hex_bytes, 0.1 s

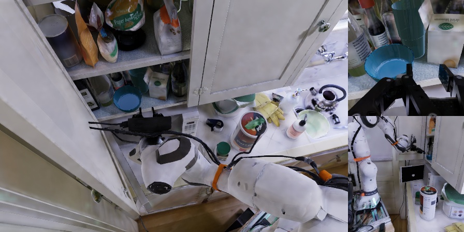R -104 859 460, -19 37 91, 98 17 14, 39. Camera 1314, 0 89 45, 100 0 0

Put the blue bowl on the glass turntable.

7F48037FD80B7F780389C
